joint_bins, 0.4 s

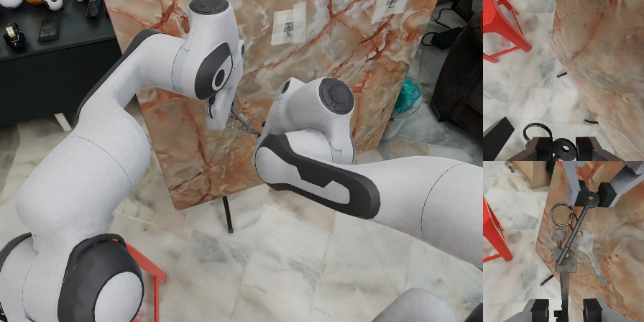R joints 25 -21 -19 -145 8 156 -11, 511 -186 388, 50 23 -83, 74 -61 28, 26. L joints 6 30 -51 -78 21 104 -57, 587 -122 419, 5 -11 -99, 85 -51 10, 18. Camera 10 38 1061, 54 -18 -83, -32 -95 0

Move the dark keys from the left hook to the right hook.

132 135 125 129 132 134 125 86 128 128 128 128 128 128 128 0
